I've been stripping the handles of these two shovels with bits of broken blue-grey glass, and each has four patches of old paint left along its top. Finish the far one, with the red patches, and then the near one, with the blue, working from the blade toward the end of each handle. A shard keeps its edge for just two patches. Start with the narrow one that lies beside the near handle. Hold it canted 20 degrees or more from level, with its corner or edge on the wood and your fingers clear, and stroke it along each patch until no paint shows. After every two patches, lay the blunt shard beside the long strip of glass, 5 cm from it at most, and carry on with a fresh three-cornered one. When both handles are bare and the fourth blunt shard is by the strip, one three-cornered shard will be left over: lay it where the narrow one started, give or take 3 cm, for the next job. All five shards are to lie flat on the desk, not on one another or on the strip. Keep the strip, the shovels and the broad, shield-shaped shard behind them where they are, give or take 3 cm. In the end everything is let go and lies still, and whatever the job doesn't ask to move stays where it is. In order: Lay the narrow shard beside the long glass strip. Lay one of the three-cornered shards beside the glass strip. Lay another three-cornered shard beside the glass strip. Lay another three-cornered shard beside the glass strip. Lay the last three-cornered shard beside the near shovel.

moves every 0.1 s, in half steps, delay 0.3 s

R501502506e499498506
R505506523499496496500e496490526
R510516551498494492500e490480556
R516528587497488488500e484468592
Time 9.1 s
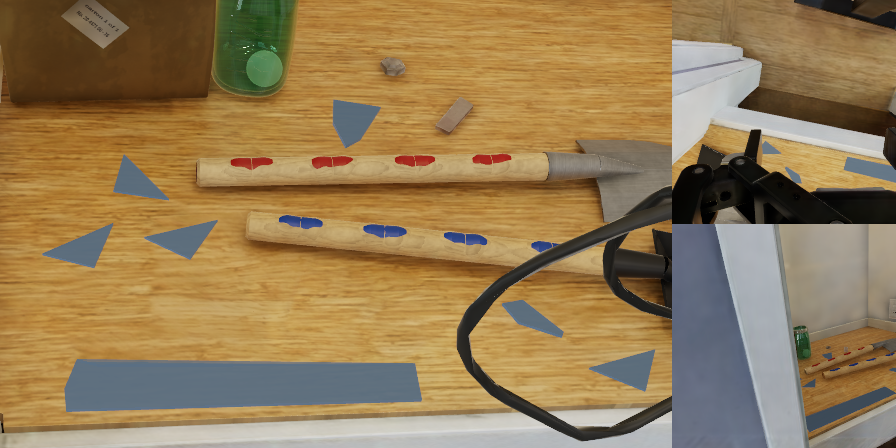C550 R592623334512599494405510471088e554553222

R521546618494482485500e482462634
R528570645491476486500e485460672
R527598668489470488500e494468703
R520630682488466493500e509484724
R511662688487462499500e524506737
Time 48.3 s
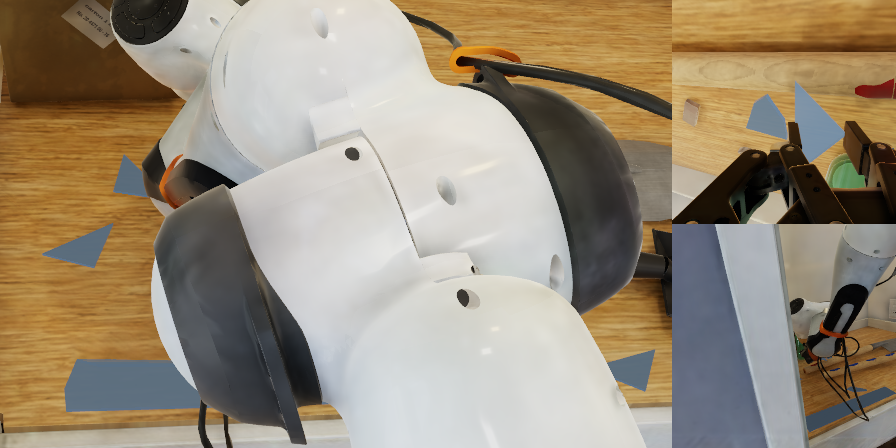C550 R518712452538580546408536514037e520602325

R495508481493506504490
R497508480493506504490
R497508480494506501490
R498508482494504501490
R498508482494504501490
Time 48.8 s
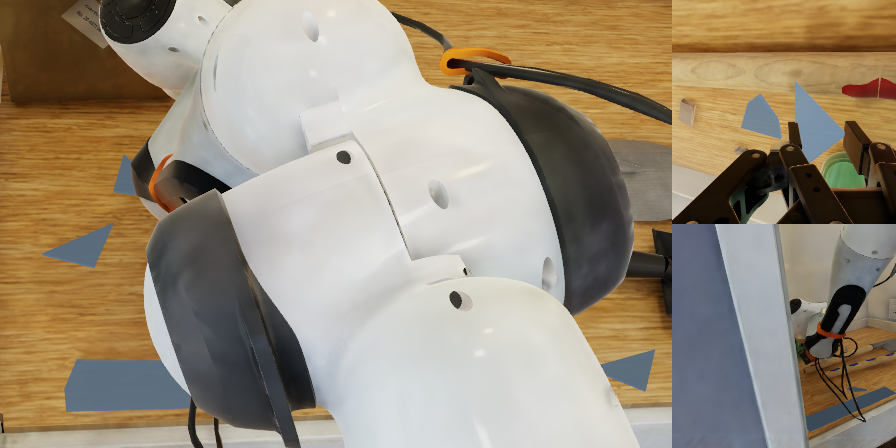C550 R516713452538580546408536514037e520602325

R500506484494504501490
R490510482494502501490
R479512482
R461512482
R446512480
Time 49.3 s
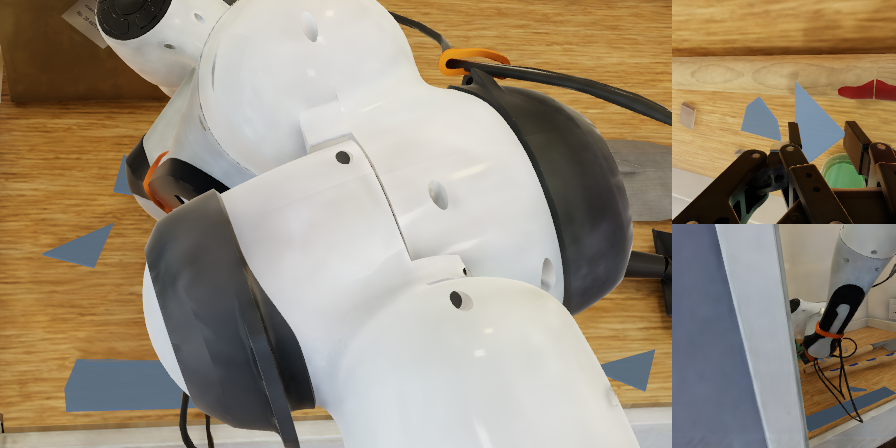C550 R516713452538581545408535515037e519602325

R434512481
R433512485
R450510489
R457510493
R464508496
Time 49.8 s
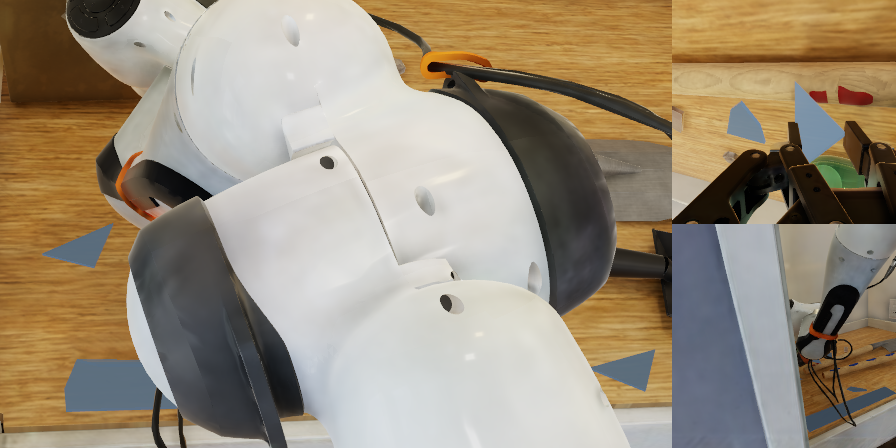C550 R509713449538582543408535515038e517603324

R464508496
R467508498
R467508498
R469508497
R470508497
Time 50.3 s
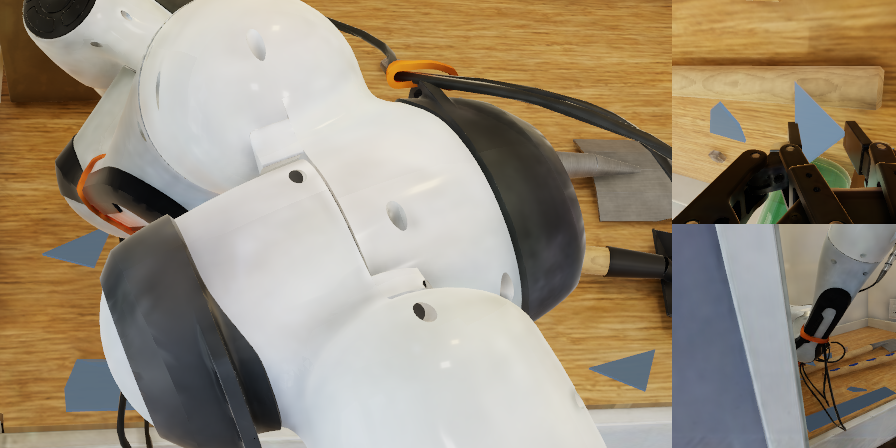C550 R502713448539582543408536515038e515604323

R470508497
R470508497
R475508498
R481508498
R485508499
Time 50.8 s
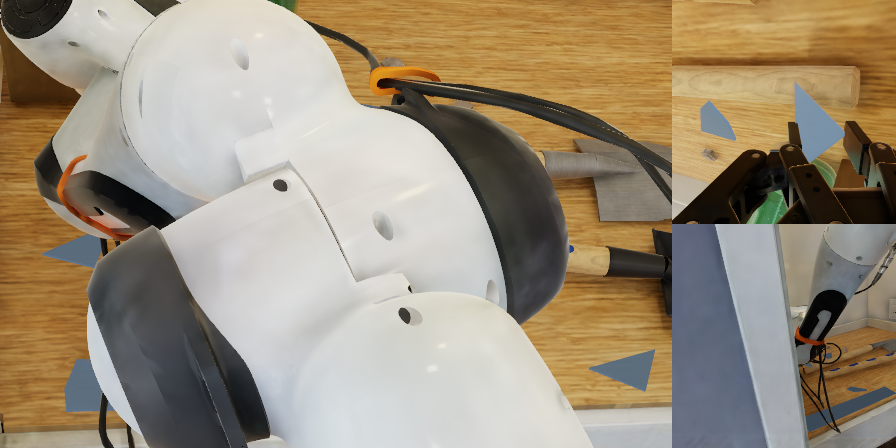C550 R499713448539582543408536515038e513605323

R487508499
R487508499
R487508499
R487508499
R487508499
R491490498
R498474499
R495464477501512512490
R496454456501522520490
R501454434498530525490
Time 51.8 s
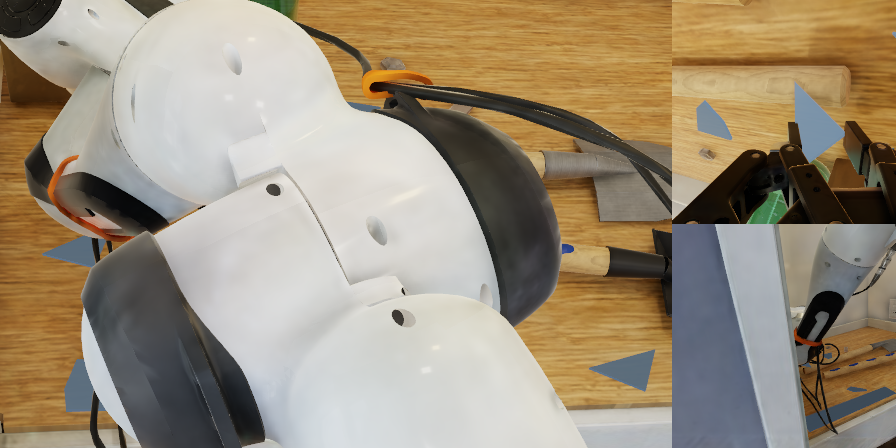C550 R497714448539582542408536515038e513605323

R507456416496536528490
R511464407497538530490
R512470401497540530490
R511478399494540528490
R511480399494540528490
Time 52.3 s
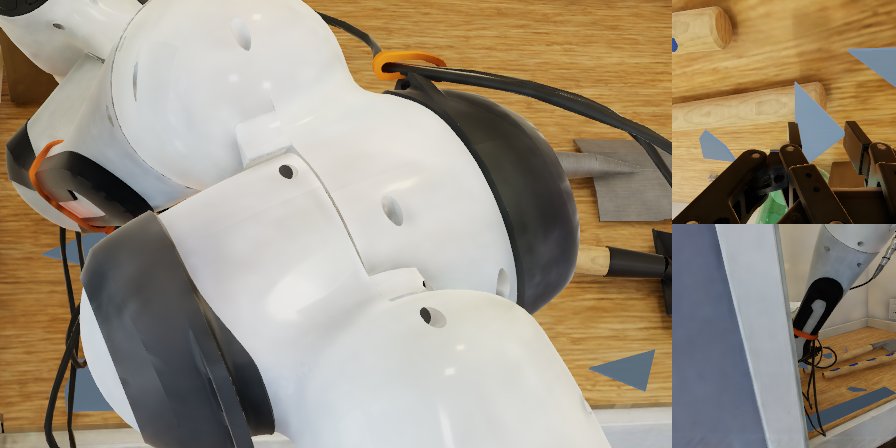C550 R493712441534587537407523530038e513600321

R510482401494542528490
R510484403496542528490
R511486405496544528490
R511488407496544526490
R511490407493544524490
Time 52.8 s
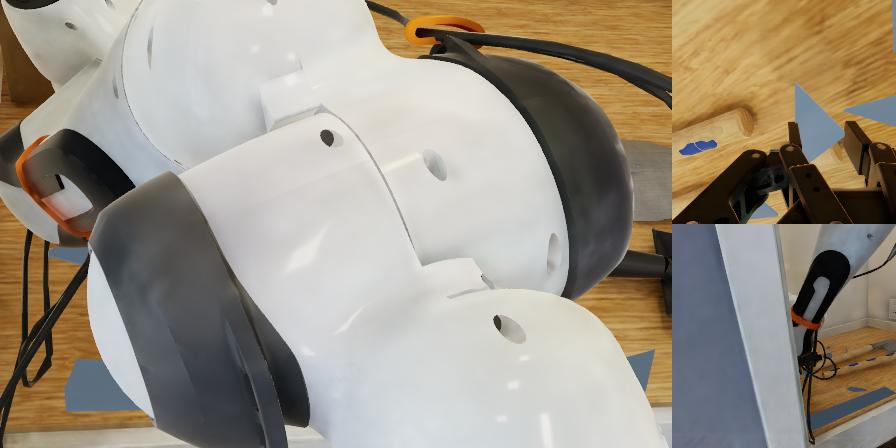C550 R492712427527593526415511551038e515591317

R512490409493544524490
R510494411493544524490
R513494417495542522490
R516490437496532517490
R517492449497526513490
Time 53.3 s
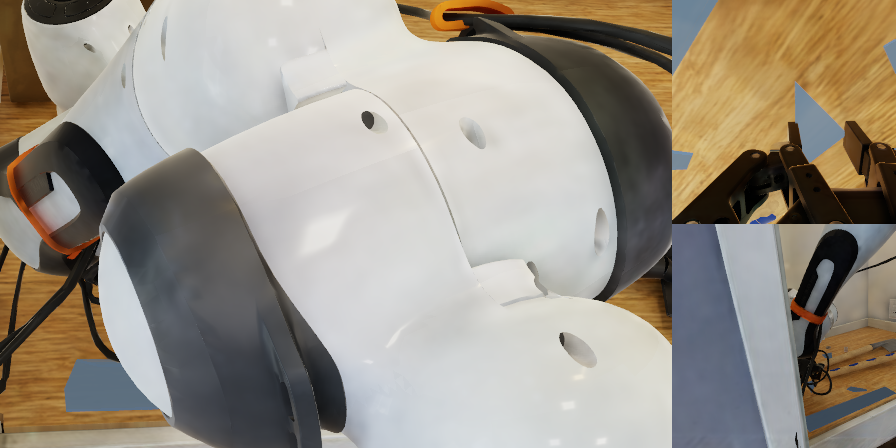C550 R490716411519597514432503573038e517584313

R515494459498522511490
R515494468498518509490
R516494472500516508490
R515492478502514508490
R517488484502510508490
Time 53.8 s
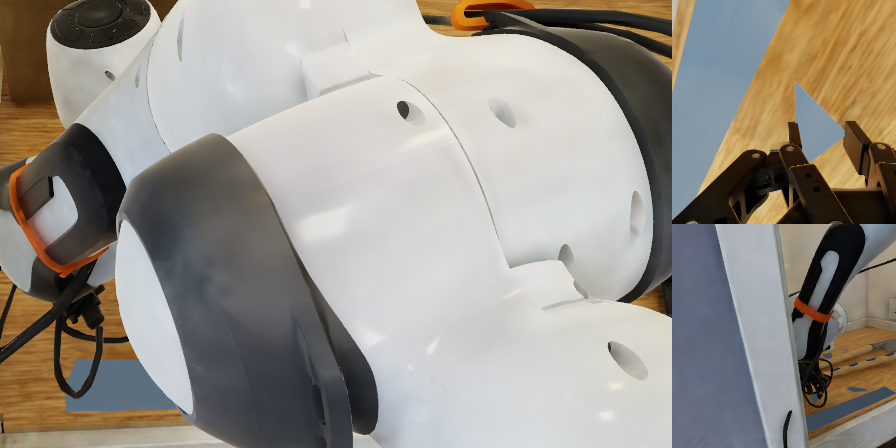C550 R489719399512599505449502586038e518580312

R516490490503506505490
R518490496503504503490
R516494500
R516494500
R516494500
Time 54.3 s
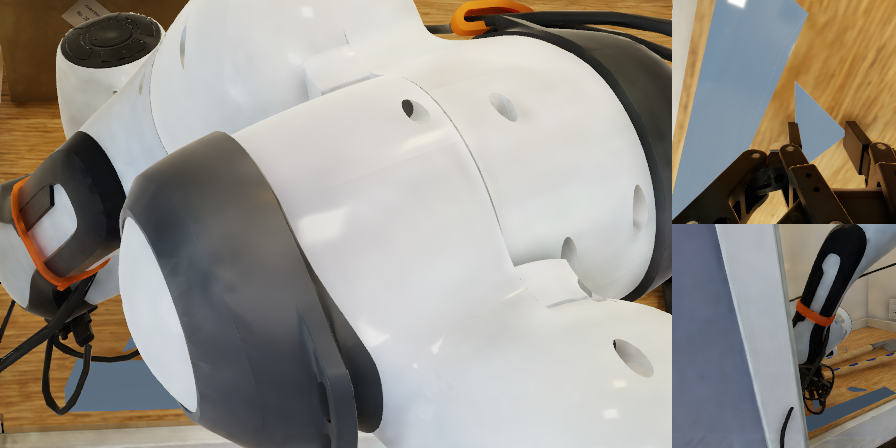C550 R489723395510600502455502589038e519580312

R516494500
R516494500
R516494500
R516494500
R516494500
R516494500
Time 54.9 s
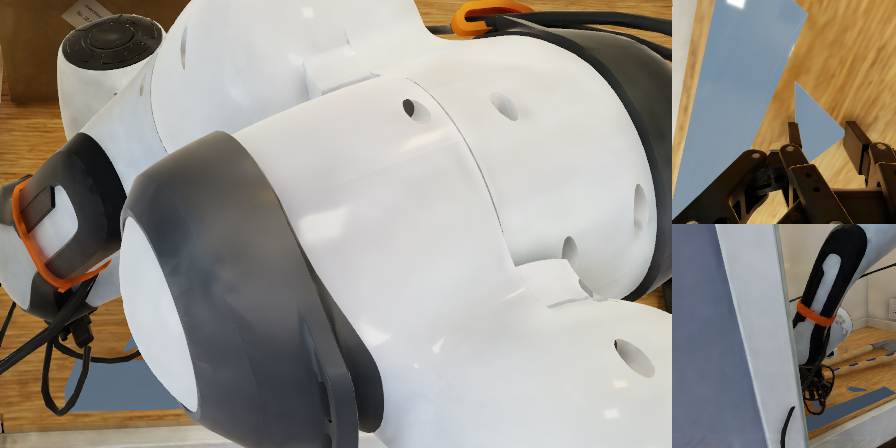C550 R489723395509600503456502590038e519580312

R516494500
R516492500502502501515
R516490500502502501515
R516490500502502501515
R515490501502500501509
R508486500
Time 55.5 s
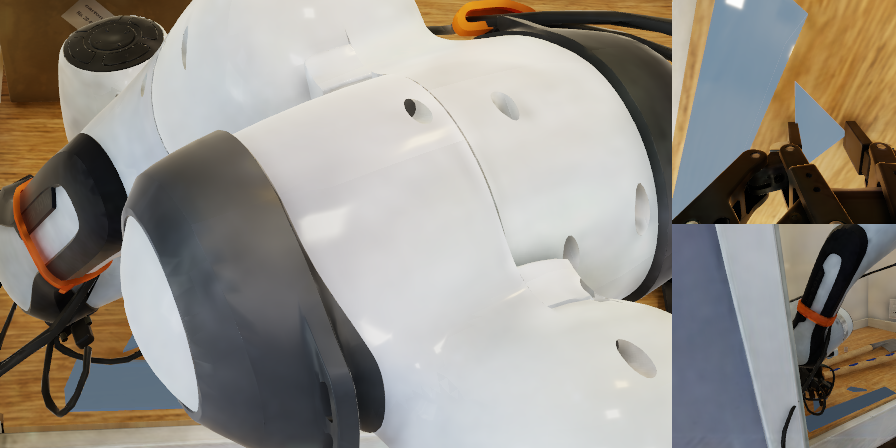C550 R489723395509600503456501590040e519580312

R506486501
R506486499
R506486499
R504486499
R502490500
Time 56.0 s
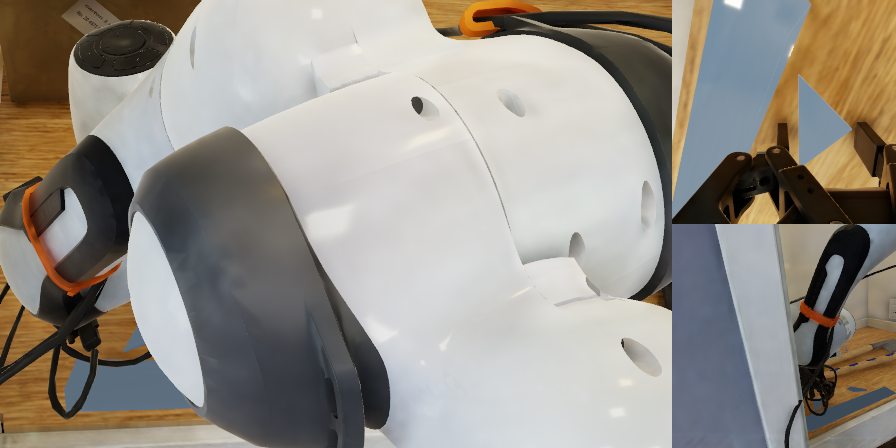C550 R490723395509600503457501590052e519580312

R502494500
hold
hold
R500504502
R501502504
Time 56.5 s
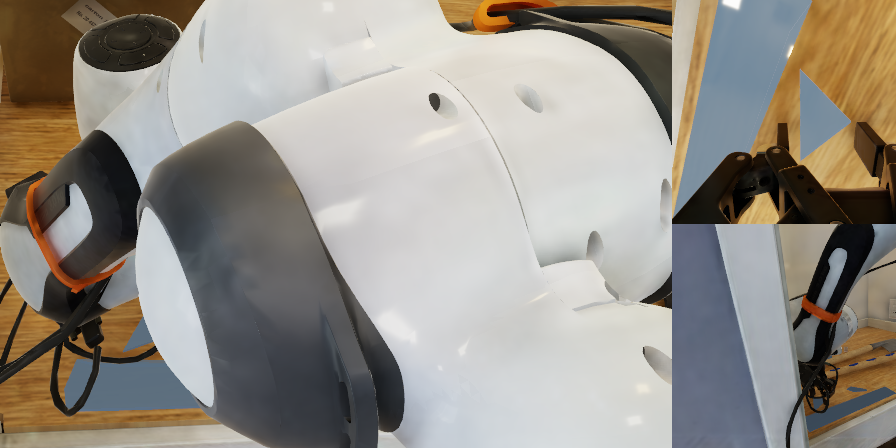C550 R491721395508600504457500590052e520578311

R501502504
R501502504
R501502504
R499502504
R499502504
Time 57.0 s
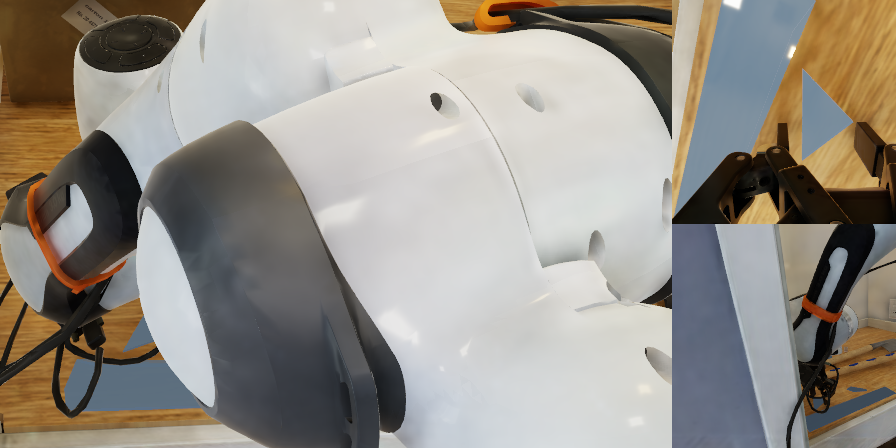C550 R491721394508600504456500590052e520578311

R499502502
R499502502
R499502502
R499502502
R499502502
R499502502
R499502502
R499484502
R499466502
R529460499
R560456494498502500500
R587456486
R606464477496504501507
R611470472496504501507
R608474469497502503505
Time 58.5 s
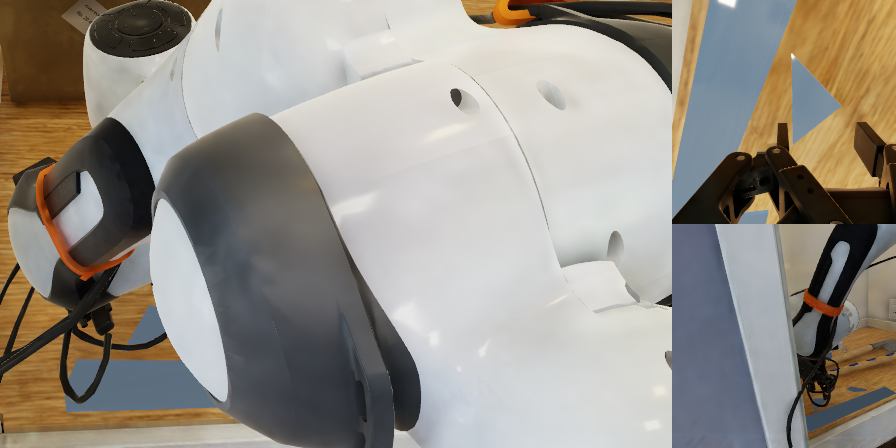C550 R494718397507600506456498590052e522577310

R580480471
R576482472
R578484474499502502500
R586486474497504505500
R572486475
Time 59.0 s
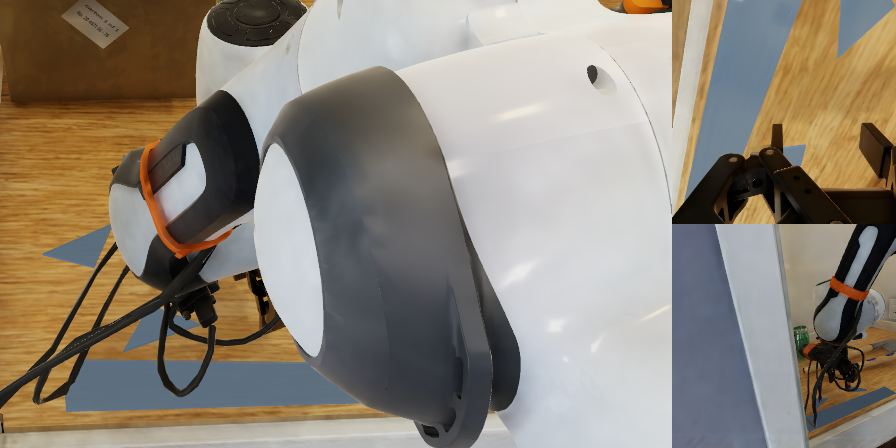C550 R513715397508600504458500591059e531572309

R577486476499504504500
R578486476
R585488476499504504500
R569488478499504504500
R573488477499504506500
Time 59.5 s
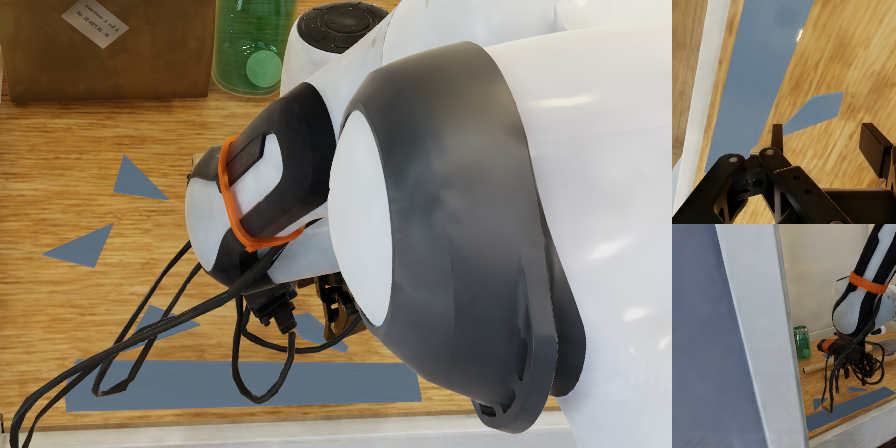C550 R527715395507600503459500591059e537570309

R577488478499502506500
R585490476499502506500
R569490478499502504500
R571490479499504504500
R571490479499504504500
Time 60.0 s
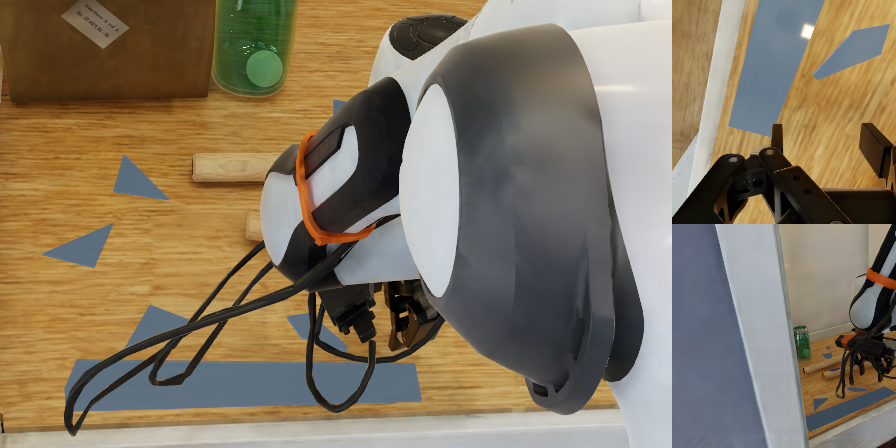C550 R543715394506600502460500592059e542569309

R581492479499504506500
R567492480499504506500
R572492481499504506500
R574494481
R580496481
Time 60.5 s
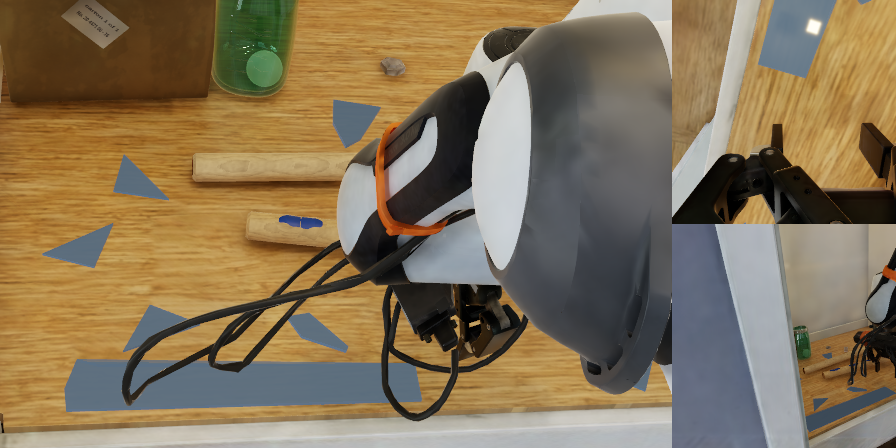C550 R558716393505600501461501592059e549569309

R564496485
R567498487501504504500
R569502488499504504500
R580504490499504504500
R567506495
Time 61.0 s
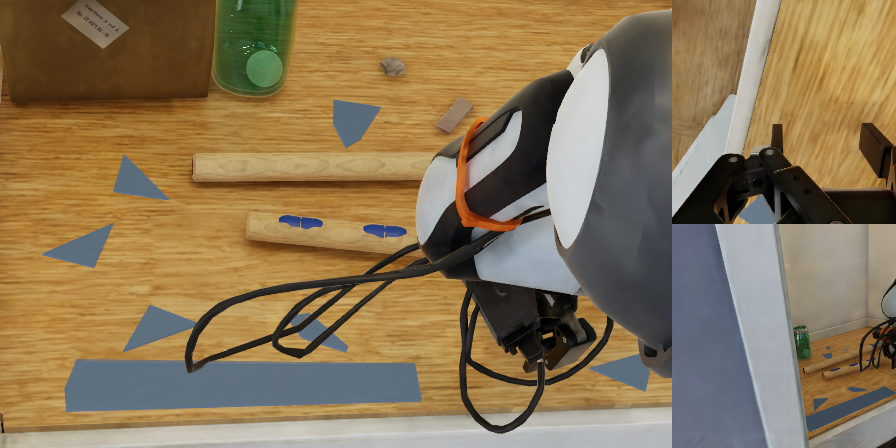C550 R573716391504600501462501593059e555569309

R571510496499504504500
R569514498499504504500
R567516499499504506500
R561514498497502505500
R543512500
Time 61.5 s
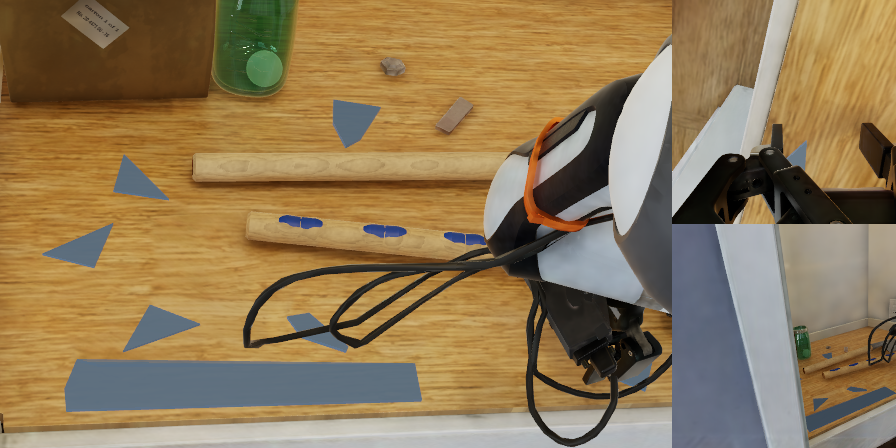C550 R588716389503600501464500593059e561570309

R529512501497502505500
R520514499497502505500
R516514498497502507500
R516514498497502507500
R514512499497502505500
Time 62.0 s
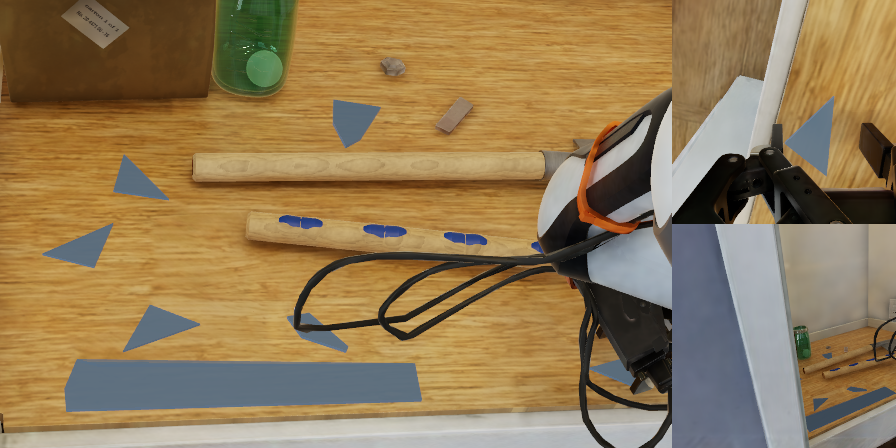C550 R598718389503600501465500594059e565572310

R512510499497502505500
R510510500497502505500
R510510500497502505500
R508508498497502505500
R502506500497502507500
